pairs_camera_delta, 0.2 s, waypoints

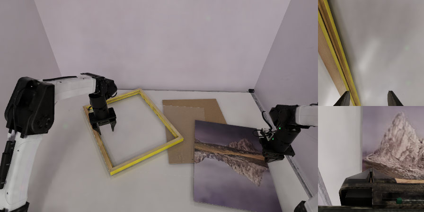R 420 209 750, -1 74 67, -100 -8 6, 0. L -230 106 845, 2 79 61, 92 -25 29, 50. Camera 688, 1 -76 -65

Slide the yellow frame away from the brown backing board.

L: position x=-19 y=-8 z=-6 rotation rx=+2.0 ry=-5.3 rz=-1.4 grip=-1
